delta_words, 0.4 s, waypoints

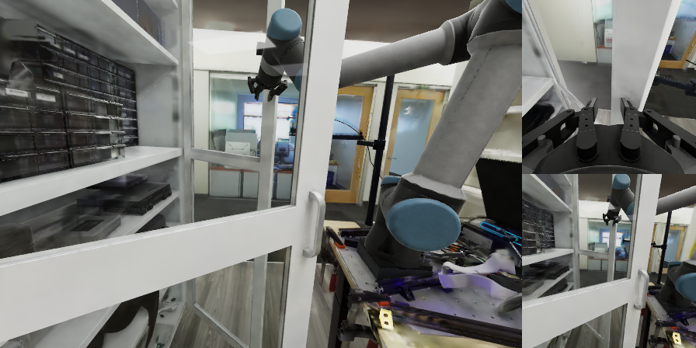R 2 -123 805, -14 42 89, 99 0 16, 36. Camera 121, 1 20 98, 100 -6 0

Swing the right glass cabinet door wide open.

R right 17 away 23 cw 1 open 1
